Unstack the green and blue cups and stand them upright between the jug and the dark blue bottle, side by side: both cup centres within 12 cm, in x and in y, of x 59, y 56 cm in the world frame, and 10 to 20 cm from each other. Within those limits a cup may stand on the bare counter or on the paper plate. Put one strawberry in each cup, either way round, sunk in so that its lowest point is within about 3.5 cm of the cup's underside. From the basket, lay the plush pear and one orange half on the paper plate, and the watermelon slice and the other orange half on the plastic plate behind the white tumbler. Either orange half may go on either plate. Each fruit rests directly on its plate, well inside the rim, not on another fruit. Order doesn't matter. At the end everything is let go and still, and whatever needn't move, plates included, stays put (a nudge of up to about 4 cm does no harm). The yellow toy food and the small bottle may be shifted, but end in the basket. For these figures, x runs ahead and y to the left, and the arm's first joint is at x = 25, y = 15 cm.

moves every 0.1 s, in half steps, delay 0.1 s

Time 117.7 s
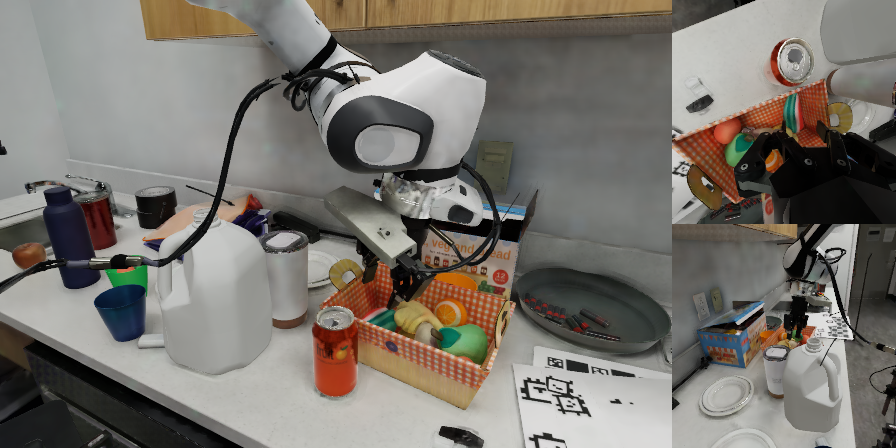C521 R518583385482595525443469576057e441458320

R524518501
R524518501
R522518500
R515516500
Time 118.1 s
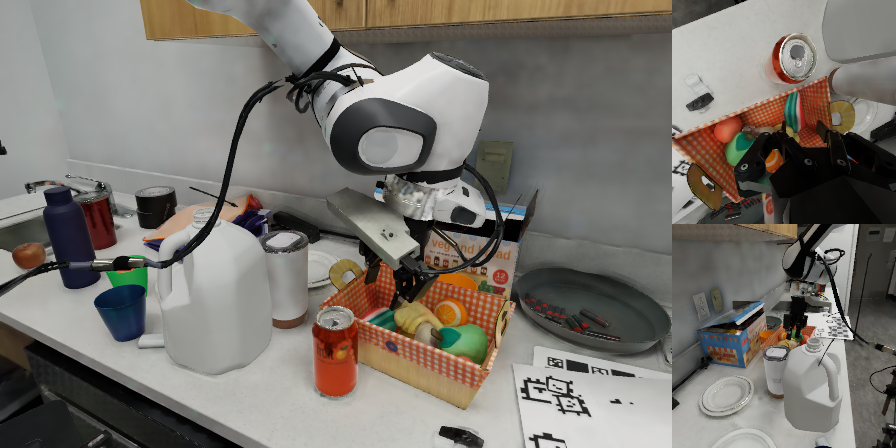C521 R520584386483595525443470576057e442459321

R510510503
R505502502
R503498501
R500494500
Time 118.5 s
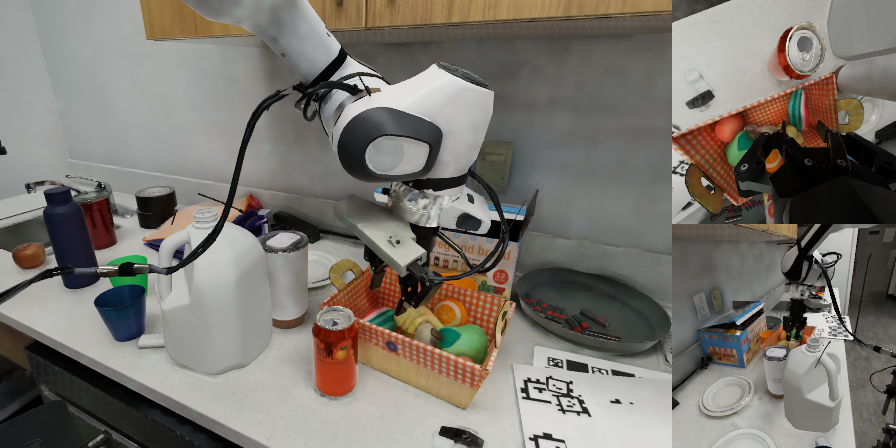C521 R521586386483596524443470576057e444460322

R499496498
R497496499
R497496499
R497496499
R497496499
R497496497
R497496497
R497498497
R497498497
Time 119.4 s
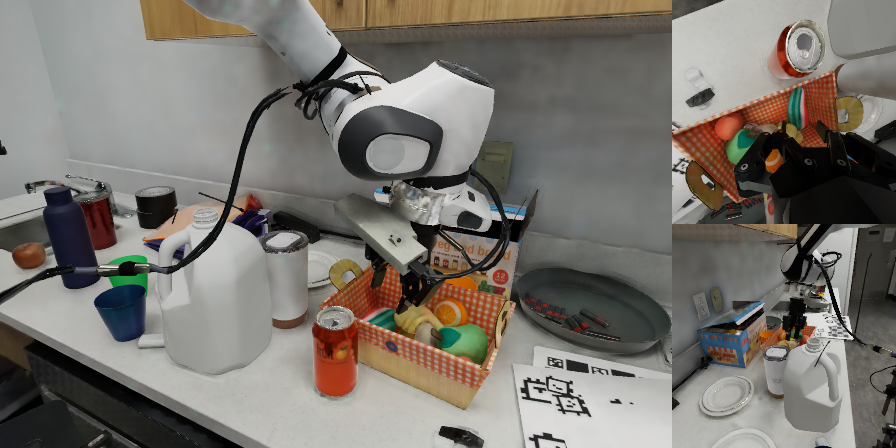C521 R522586386483596524443470576057e443460322

R494500496
R494502496
R496502495
hold
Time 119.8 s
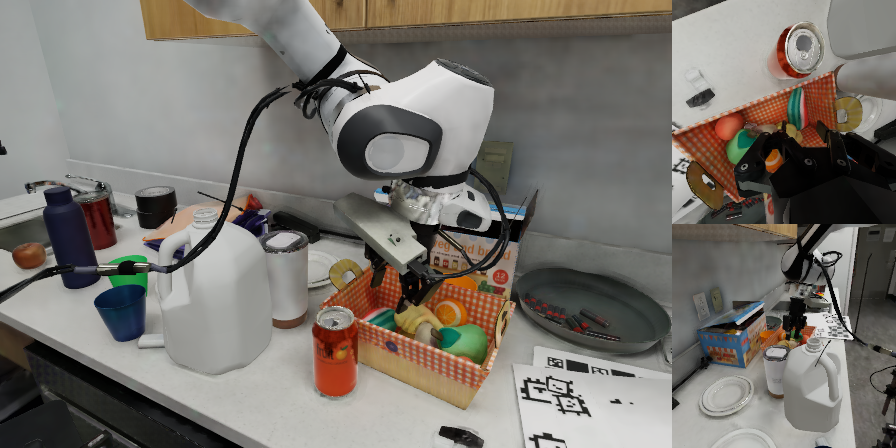C521 R521586386483596524443470576057e443460322

hold
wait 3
R498516505
R493530509498498501500
R492544512
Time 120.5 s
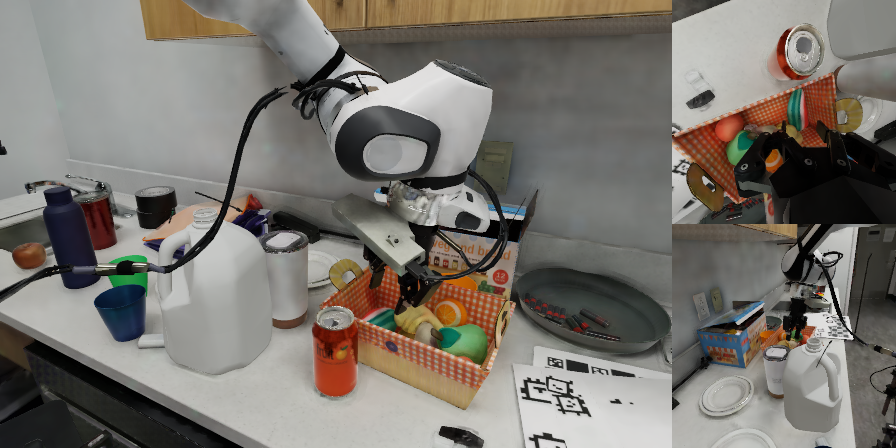C521 R521586386483596524443470576057e443460322

R493556516
R498562516
R500566515
R500566515501498502500
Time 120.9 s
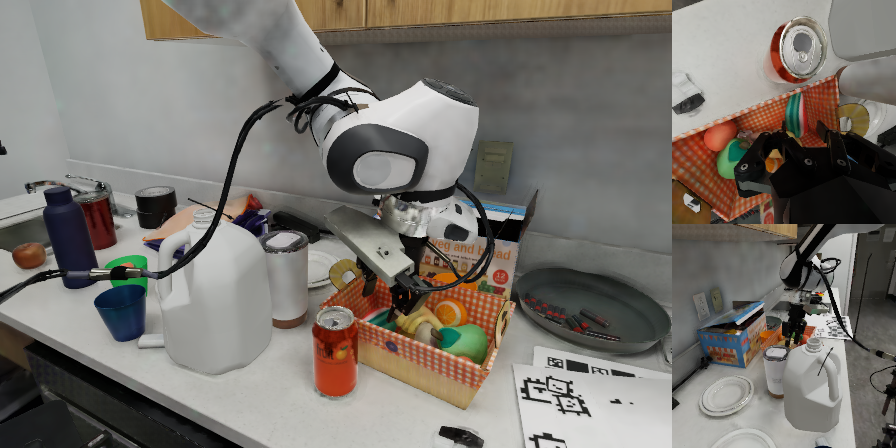C521 R518592388483596524443471576057e444461324

R502564514
R504560516
R506558515
R507556517
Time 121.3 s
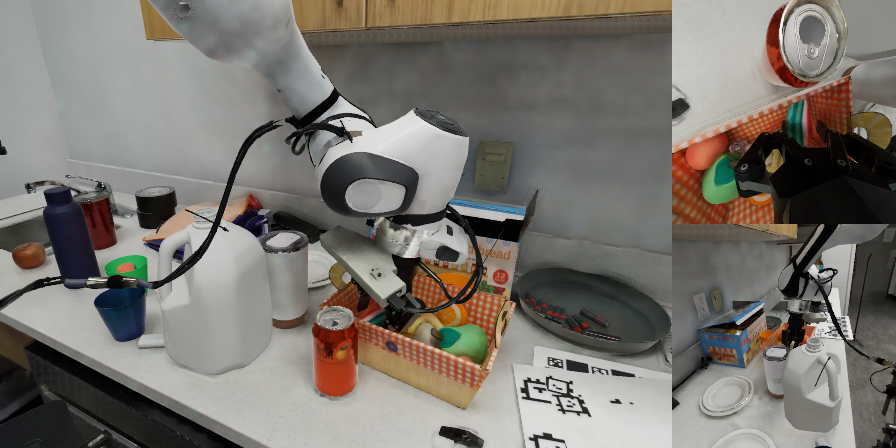C521 R516600389482595524443470576057e446465327

R508554518
R509542518
R513530516
R517518515
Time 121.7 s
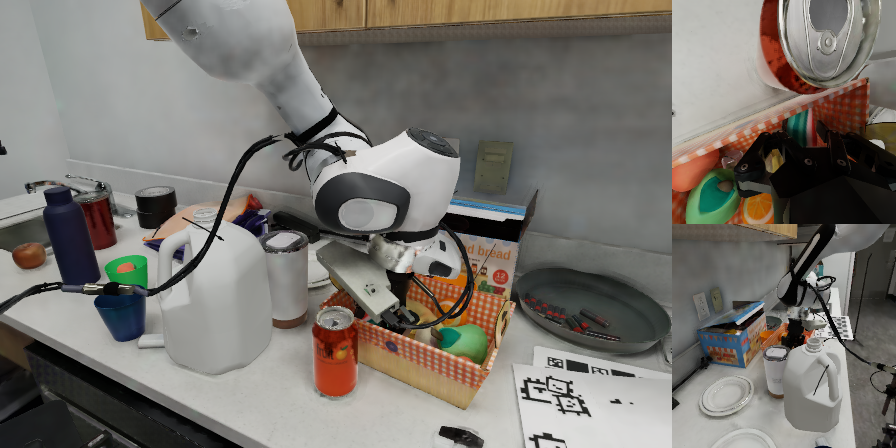C521 R515605389482596523443470576057e447467329

R519512514
R518512512
R515512509
R509510505
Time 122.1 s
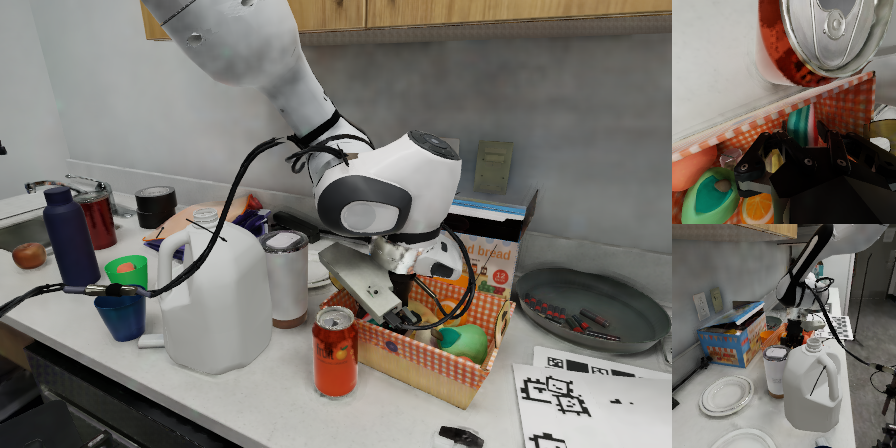C521 R516606391483595524442470576057e448468330

R503504503
R498498501499498503460
R496494500499498503460
R495494498499498503460
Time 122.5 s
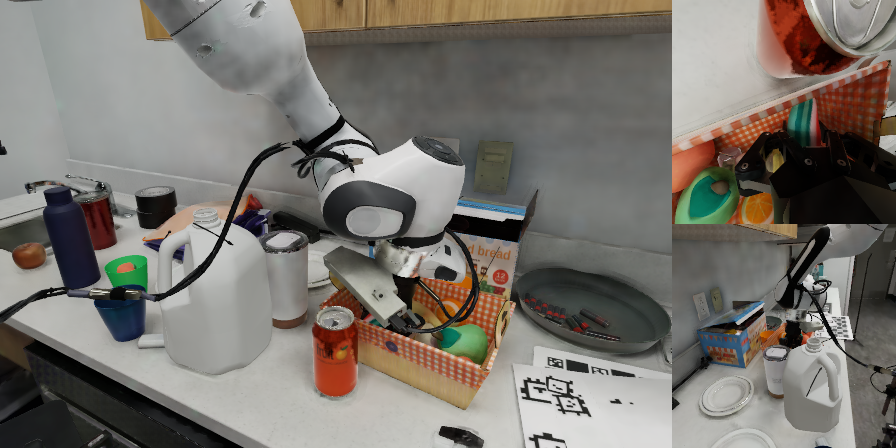C521 R518607391483596524442470576050e449470331

R494494496499500503460
R493496494499500503460
R495496493498500501460
R496494495
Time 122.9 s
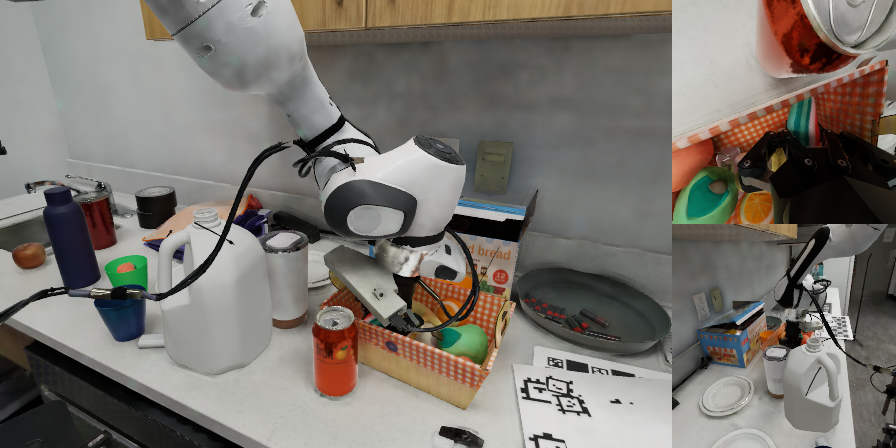C521 R517607392482595524442470576045e449470331

R496494495
R496494495
R498494494
R498484496
R499474498
R499464498
R497458499
R497440499
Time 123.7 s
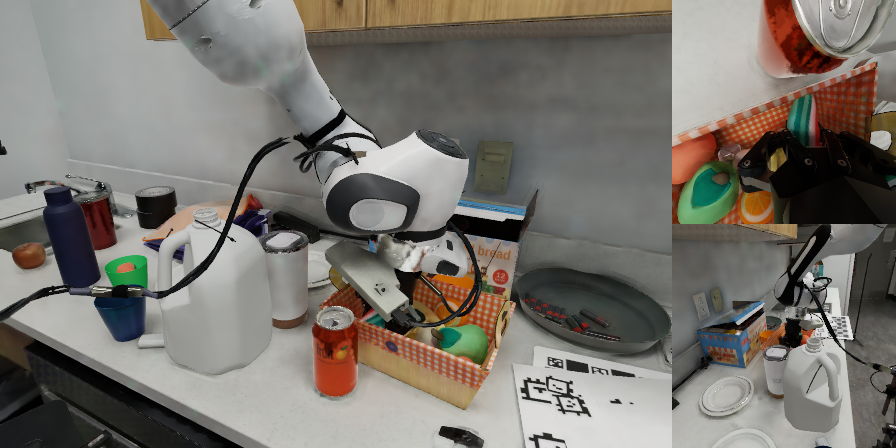C521 R518604392482595524441470575045e448468330

R495426498
R494410496
R492402497
R490428496
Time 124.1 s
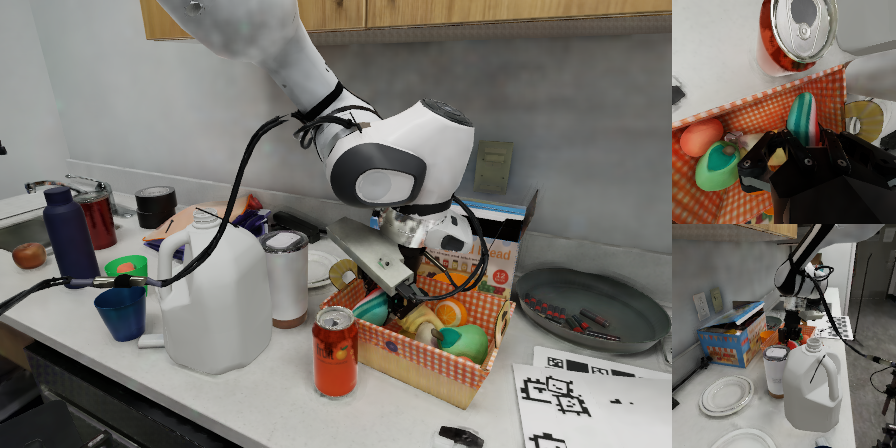C521 R518594392482595524441470575045e446465327

R489458494
R488486492
R488504492
R489506494
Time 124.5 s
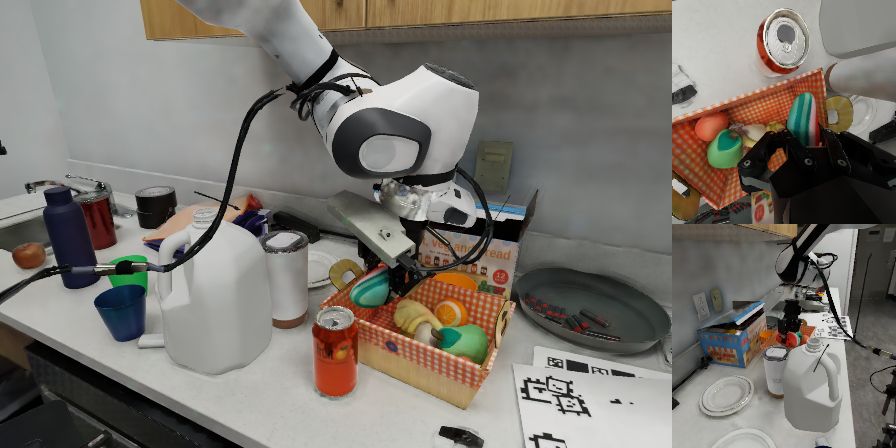C521 R518587392481595524442470575045e444461324

R495502498
hold
R507496501
R507496501
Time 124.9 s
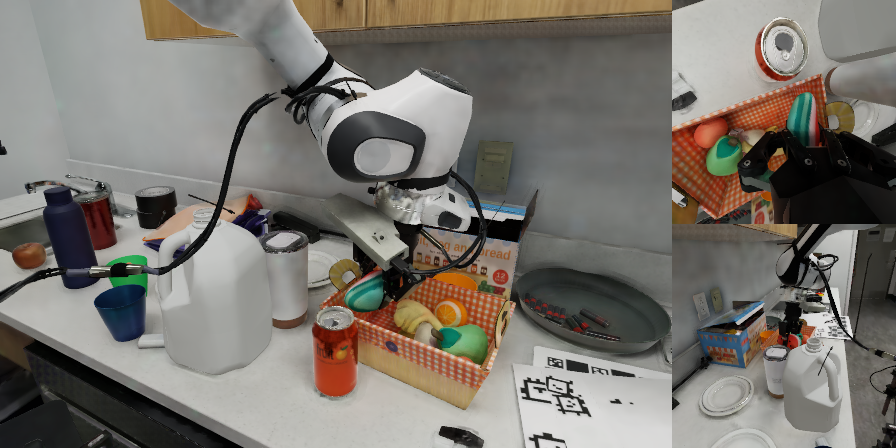C521 R516588391481595523442470576044e443461324

R505498502
hold
hold
hold
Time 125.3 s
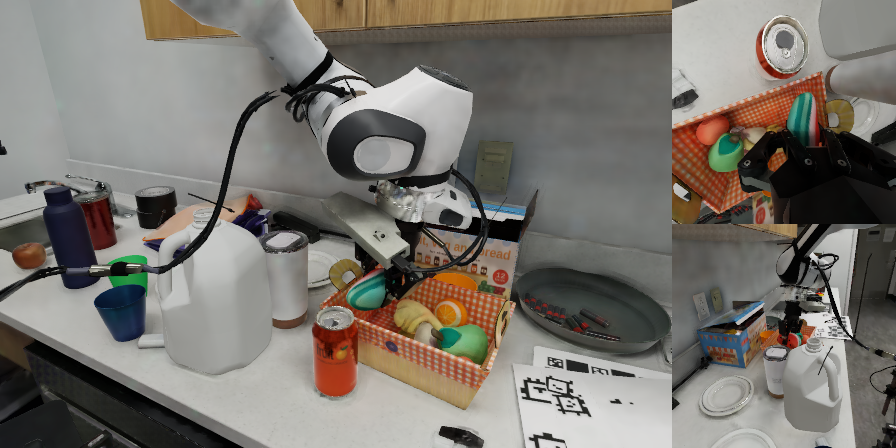C521 R517587391482596523442471576044e443460323

hold
R495460526511494491490
R492418549521490483490
R480384573527484472490
R467364583529480464490
R458368587529478460490
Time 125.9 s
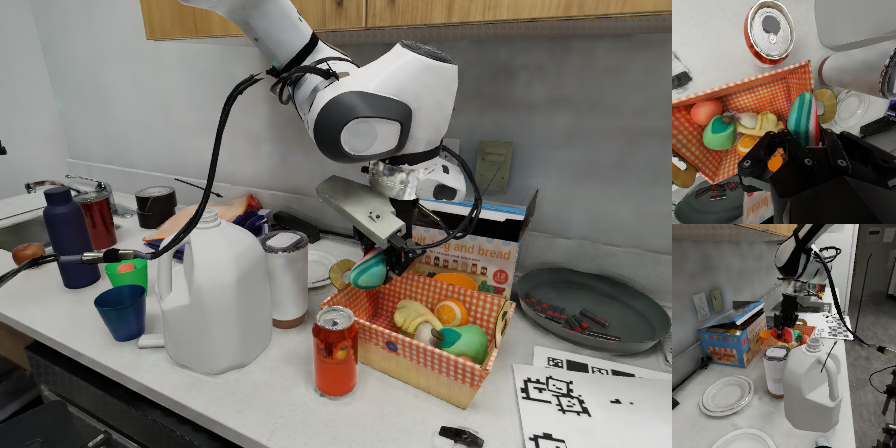C521 R518577399491595530436471572044e439457321

R454382582526476457490
R456418577520476459490
R459448575516474461490
R472476557509478470490
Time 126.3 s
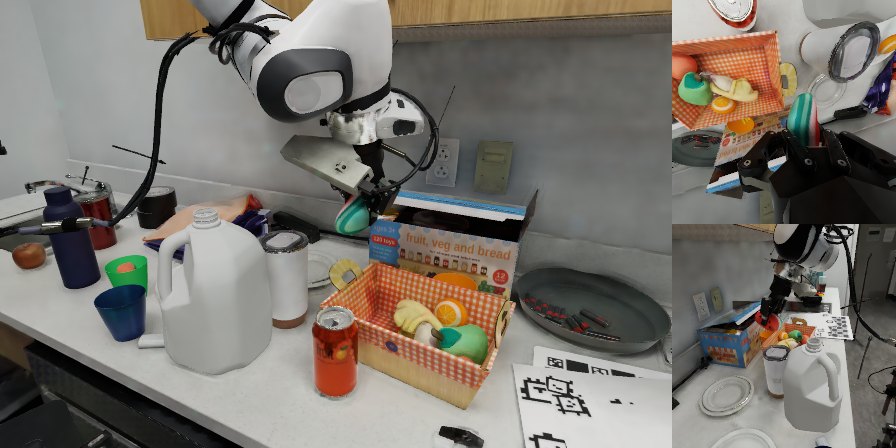C521 R511558415509589544423478560044e430451314

R476506557505478474490
R478526563499474477490
R480538571496472476490
R480554577495472476490
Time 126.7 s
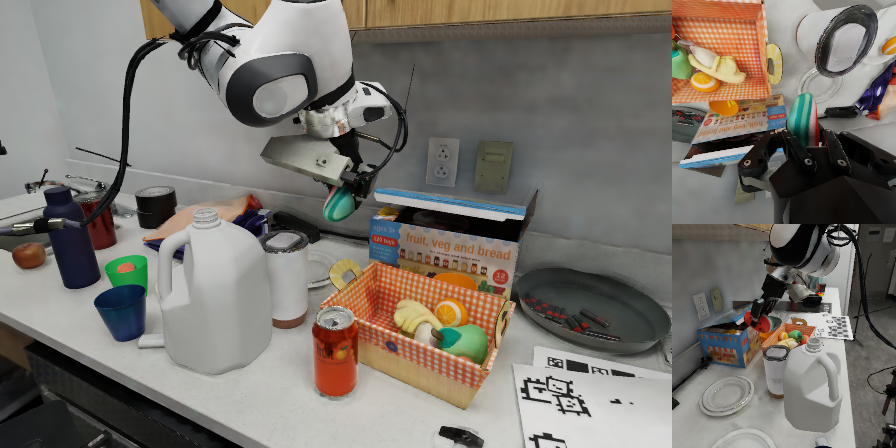C521 R505557424515587548415487550044e428451316

R484566582495474476490
R488572587495474476490
R500560574497480482490
R500562574497480482490
